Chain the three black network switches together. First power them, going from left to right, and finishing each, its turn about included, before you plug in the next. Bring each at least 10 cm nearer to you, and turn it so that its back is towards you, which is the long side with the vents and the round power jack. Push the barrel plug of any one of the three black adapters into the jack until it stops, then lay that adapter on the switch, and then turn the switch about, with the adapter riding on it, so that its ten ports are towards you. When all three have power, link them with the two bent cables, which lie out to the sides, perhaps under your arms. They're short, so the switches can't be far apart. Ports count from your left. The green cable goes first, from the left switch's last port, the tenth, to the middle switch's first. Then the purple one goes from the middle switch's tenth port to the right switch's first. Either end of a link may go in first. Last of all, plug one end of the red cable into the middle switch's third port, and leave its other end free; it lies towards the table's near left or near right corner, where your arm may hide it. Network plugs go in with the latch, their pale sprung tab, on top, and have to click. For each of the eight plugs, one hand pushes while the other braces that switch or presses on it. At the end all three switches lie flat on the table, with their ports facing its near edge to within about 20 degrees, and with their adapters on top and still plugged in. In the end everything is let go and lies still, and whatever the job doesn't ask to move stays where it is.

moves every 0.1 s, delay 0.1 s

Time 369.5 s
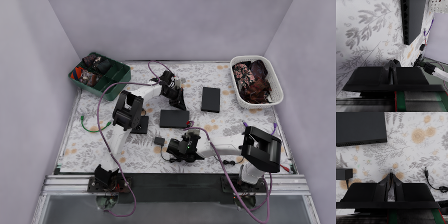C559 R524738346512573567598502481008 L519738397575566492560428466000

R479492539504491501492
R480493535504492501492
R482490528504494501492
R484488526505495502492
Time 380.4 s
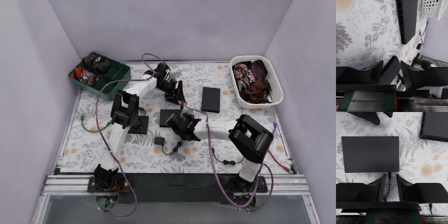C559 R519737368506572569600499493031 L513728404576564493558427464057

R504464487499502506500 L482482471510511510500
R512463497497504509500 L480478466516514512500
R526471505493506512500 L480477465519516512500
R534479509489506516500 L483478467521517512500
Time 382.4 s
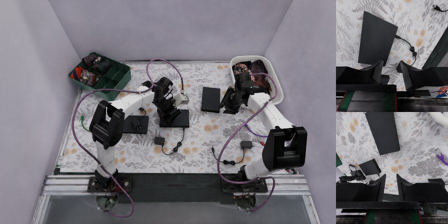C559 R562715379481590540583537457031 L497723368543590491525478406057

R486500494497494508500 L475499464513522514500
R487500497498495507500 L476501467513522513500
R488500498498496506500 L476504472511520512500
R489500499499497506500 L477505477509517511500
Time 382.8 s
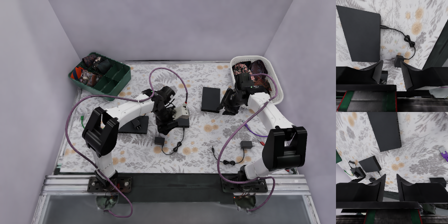C559 R560715377477590538583539459031 L493723357533594492505489401057

R492500499499497504500 L482503487507511509500
R494499500500498503500 L484503489506509508500
R497499500 L485503489506507508500
L484503488505507507500
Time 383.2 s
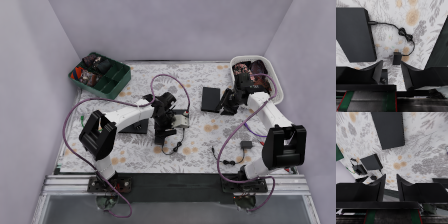C559 R558715377473589536582541460031 L491725353528596492494493400057

L485502488505507507500
L487501491505506506500
L487501491505506506500
L487502490505506506500
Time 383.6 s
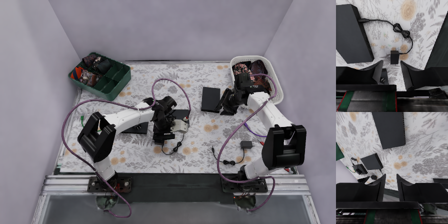C559 R558715377472589536582542460031 L490727350524597492488495401057

L488500492505505505500
L489499495504503504500
L491498498504501503500
L491498499504500503500
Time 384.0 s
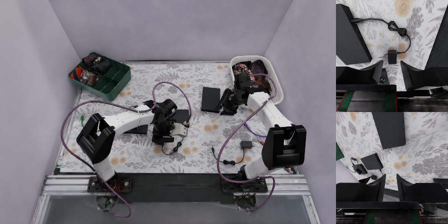C559 R558715377472589536582542461031 L489727349522597492483496401057

L491498499503500503500
L491498499503500503500
L493497499503500502500
L495499498
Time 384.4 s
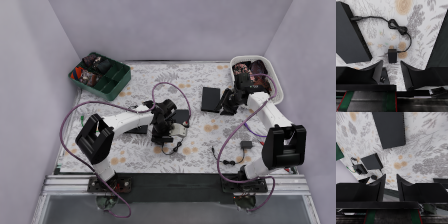C559 R558715377472589536582542461031 L487727349521598495483498401057

L497500498
L499501499
hold
hold
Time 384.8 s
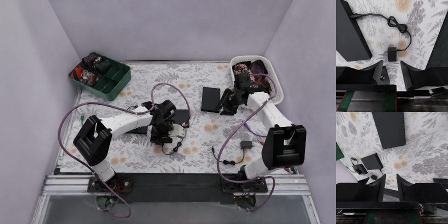C559 R558715377472589536582542461031 L487726349520598496483500401057

L501509499499498500500
L502515499
L502520499
L504519500499497500500
L504518502
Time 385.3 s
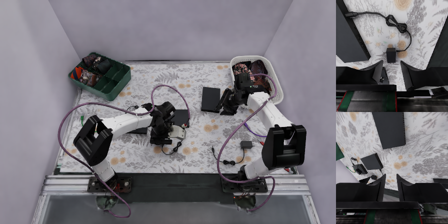C559 R558715377472589536582542461031 L486729348520598496483500401057

L504518502
L503518502
L502517501
L502517501
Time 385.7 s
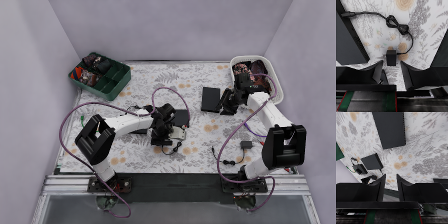C559 R558715377472589536582542461031 L487732348520598497484500401057

L502516501
L502513501
L502511501
L501508501
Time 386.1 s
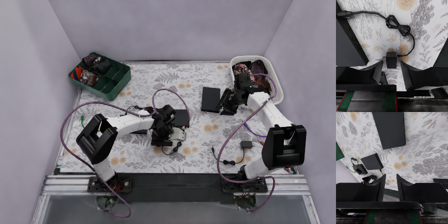C559 R558715377472589536582542461031 L487735348520598497484500401057

L501508500
L500508499
L500508499
L500507499
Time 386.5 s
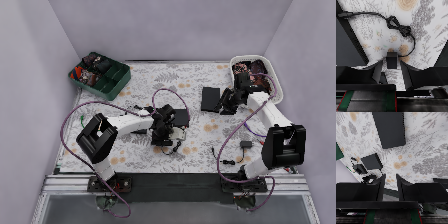C559 R558715377472589536582542461031 L487735348520598497485500401057

L500504499
hold
hold
hold
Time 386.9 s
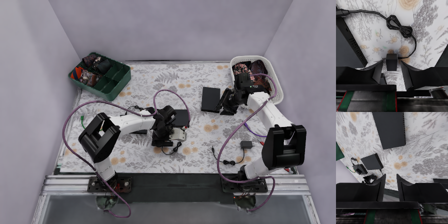C559 R558715377472589536582542461031 L487737348520598496486499401057

L500500500500501500460
L500500500500501500460
L500500500500501500460
L500500500500501500470
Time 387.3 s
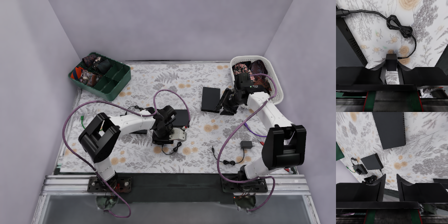C559 R558715377472589536582542461031 L487737348520598496486499401032

L500500500500501500470
L500500500500501500470
hold
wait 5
L500494500
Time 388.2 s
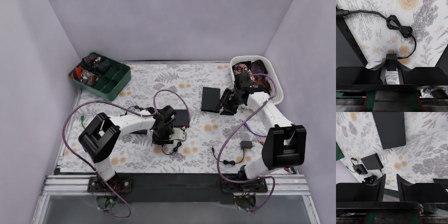C559 R558715377472589536582542461031 L487737348520598496485499401032

L500489500
L500479500
L501468501
L507461514501498499490
L511458526502497498490
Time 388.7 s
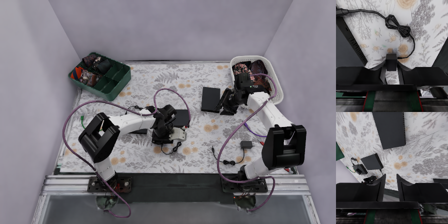C559 R558715377472589536582542461031 L487733348518598494485497401032

L514465537502496498490
L513479543500495500490
L508493542498495502490
L508497542497495502490
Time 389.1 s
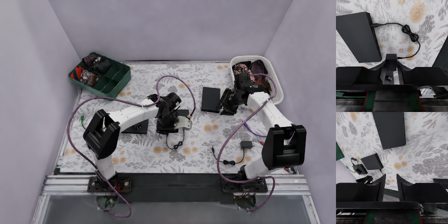C559 R558715377472589536582542461031 L494725361521598498488500401032

L509495542499495501490
L511492542500495499490
L510493541500495499490
L508494537500495499490
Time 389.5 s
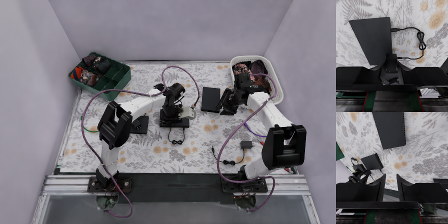C559 R558715377472589536582542461031 L499726373520598498491500400032

L506495531499496500490
L504495525499496500490
L501495518499497500490
L498498511
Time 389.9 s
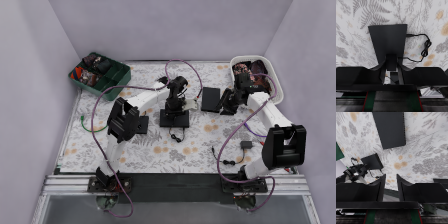C559 R558715377472589536582542461031 L502726381520598498493500400032

L495502507
L495504505
L495505505
L494508504
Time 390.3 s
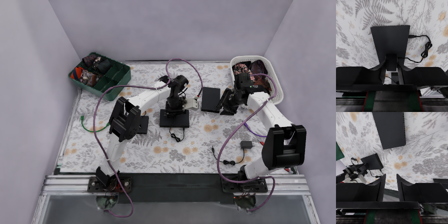C559 R558715377472589536582542461031 L502727381519598498494499400032

L495510505
L496510506
L496508507
L496505507
